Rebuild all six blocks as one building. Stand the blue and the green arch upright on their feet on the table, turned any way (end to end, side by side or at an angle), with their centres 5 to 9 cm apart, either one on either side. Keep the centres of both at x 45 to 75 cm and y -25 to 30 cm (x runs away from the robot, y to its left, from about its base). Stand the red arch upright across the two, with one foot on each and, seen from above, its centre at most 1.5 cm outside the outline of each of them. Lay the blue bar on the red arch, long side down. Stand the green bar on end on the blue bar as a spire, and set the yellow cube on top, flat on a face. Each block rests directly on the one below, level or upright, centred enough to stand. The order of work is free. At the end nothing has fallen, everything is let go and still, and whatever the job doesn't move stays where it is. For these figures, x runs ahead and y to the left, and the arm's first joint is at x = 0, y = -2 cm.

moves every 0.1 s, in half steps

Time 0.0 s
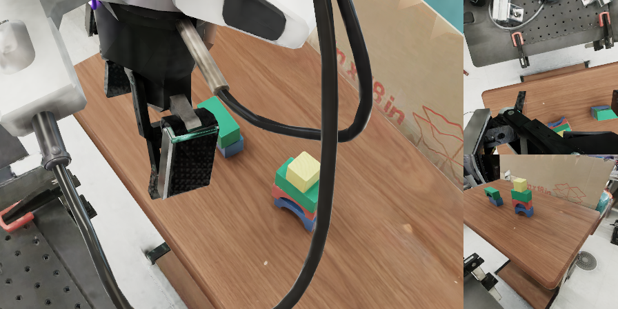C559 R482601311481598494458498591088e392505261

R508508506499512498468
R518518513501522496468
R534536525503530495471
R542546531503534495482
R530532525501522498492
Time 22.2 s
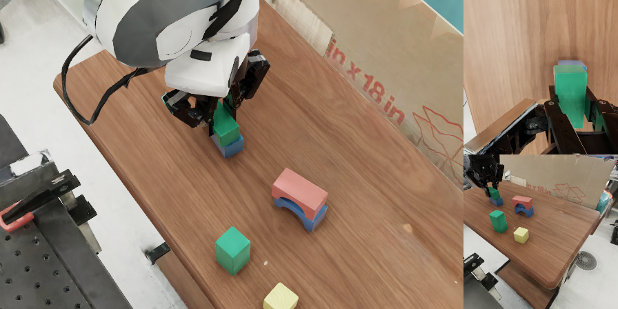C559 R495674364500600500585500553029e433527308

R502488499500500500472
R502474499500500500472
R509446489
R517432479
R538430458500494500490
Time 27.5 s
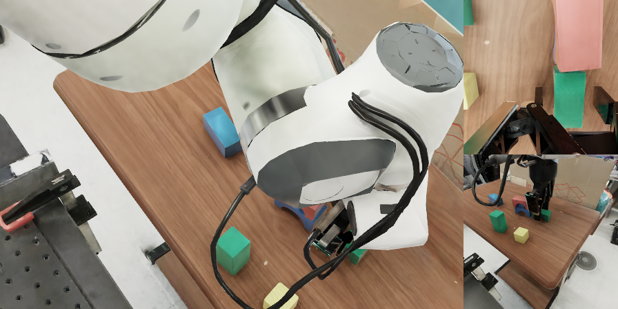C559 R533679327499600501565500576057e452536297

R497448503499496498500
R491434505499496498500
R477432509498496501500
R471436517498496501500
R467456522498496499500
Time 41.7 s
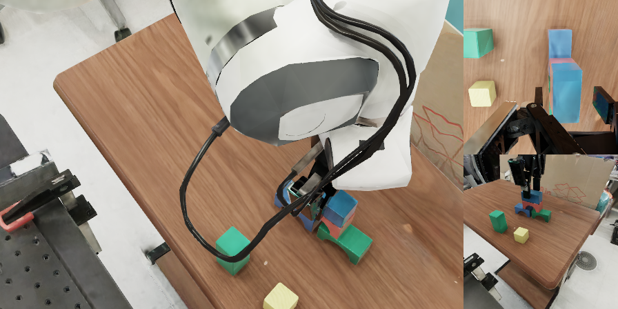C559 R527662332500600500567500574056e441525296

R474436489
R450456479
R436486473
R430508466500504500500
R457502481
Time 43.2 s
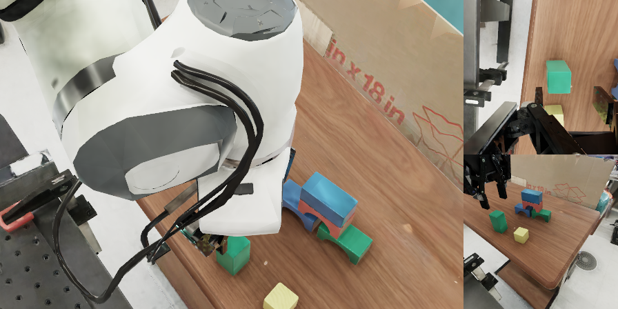C559 R501662321500600500570500572056e427514286

R493508498
R493512498
R493514498501502502500
R498512501
R501504502
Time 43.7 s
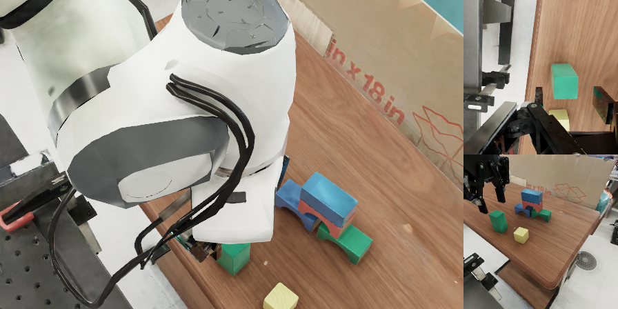C559 R499664321500600500570500571056e428514287

hold
hold
hold
R500514500
R500528500
R502538501
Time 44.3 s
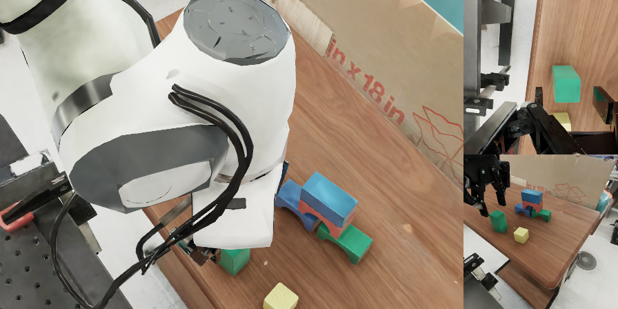C559 R499667320499600500570501571056e430516289

R505538503
R503528503
R502526501
R502516501499500498460
R502510501499500498460
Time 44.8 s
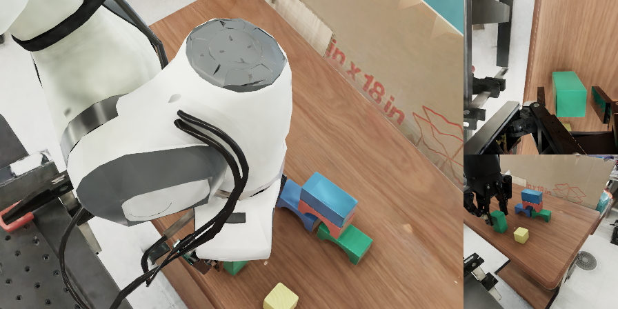C559 R499674321500600500570500571047e434519292

R502502501500500500460
R500502500500500500460
R500502500500500500468
R500502500500500500472
R502488501500500500472
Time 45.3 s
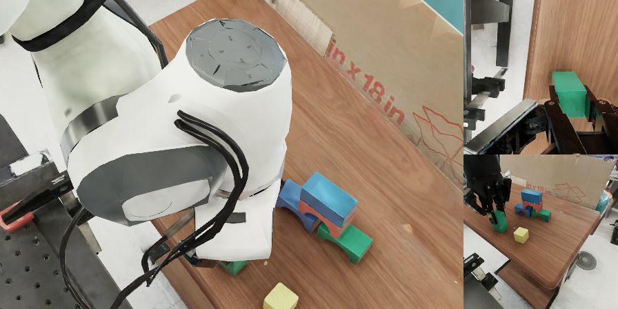C559 R499674321500600500570500571029e434519292

R505474503500498500472
R516446506
R525430507
R539422514500498500490
R547424520
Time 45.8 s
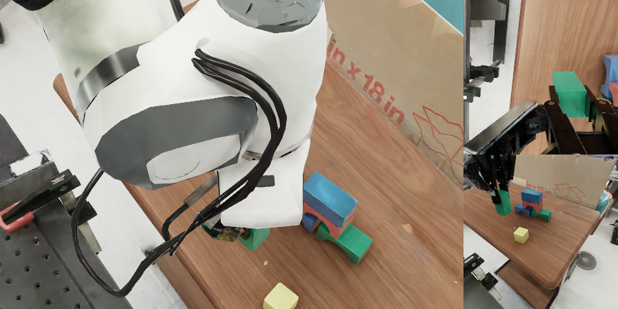C559 R506659324500600501569499573029e429515287

R557430523498496501490
R561432524
R560450522
R553468518498498501490
R544484514
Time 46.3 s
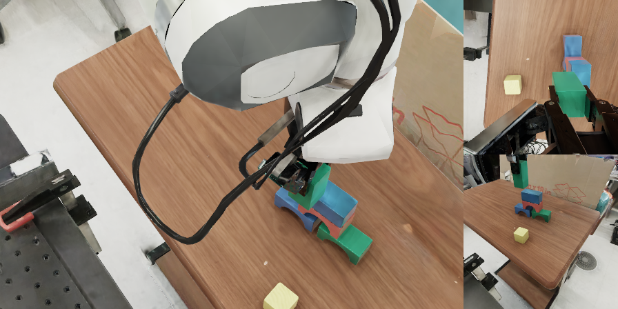C559 R520645329500600500567500574029e430515288

R531486512
R524498510
R519510507500498500490
R519518507
R517512508
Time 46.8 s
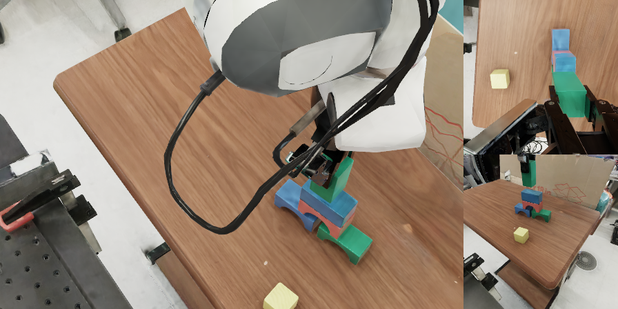C559 R526646332500600500566500575029e434518290

R512506507
R507504504
R504508501
R502512499500498500490
R502516501
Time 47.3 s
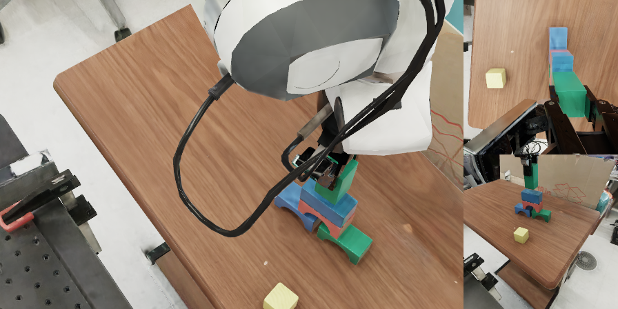C559 R527649332500600500565500576029e435519292

R503510503
hold
R502496499
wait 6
R500506500
R498510501
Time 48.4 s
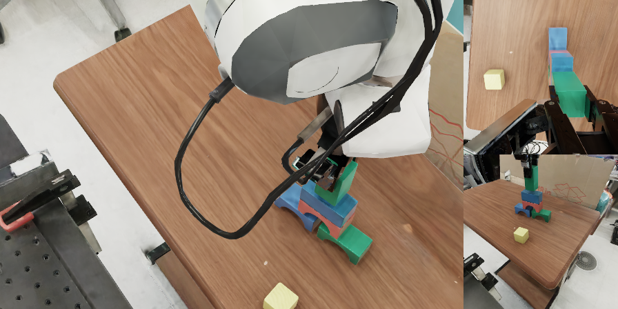C559 R527650332500600500565500576029e436520292

R500512500
R501512502
R502508501500498500528
R502504501500498500528
R502502501499500498528
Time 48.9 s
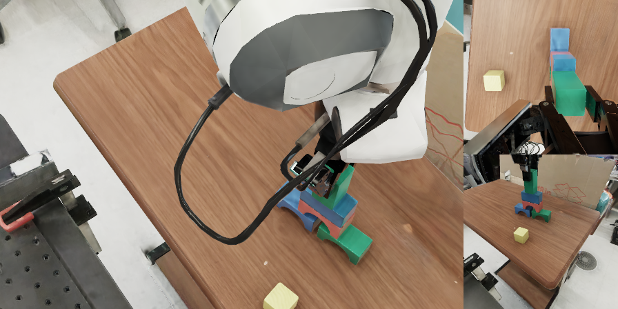C559 R527651332500600500565500576042e436520292

R502502501499500498519
R501488502500500500509
R500474500
R495446491
R490432480
